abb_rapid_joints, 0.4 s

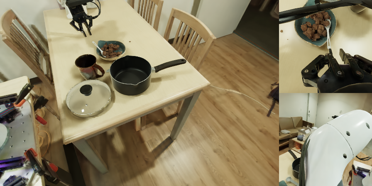R joints 47 59 5 -65 -25 105 -39, 502 472 101, 8 -43 -90, -98 -19 1, 29. Camera 356 -416 584, 31 54 -78, 87 -49 0
MoveAbsJ [46.9,58.9,5.0,-65.0,-25.0,104.8,-39.0], vmax, fine, tool0;
g_MoveTo 28.9;

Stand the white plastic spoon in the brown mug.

MoveAbsJ [48.0,63.7,4.3,-58.2,-26.3,102.8,-41.6], vmax, fine, tool0;
g_MoveTo 29.4;
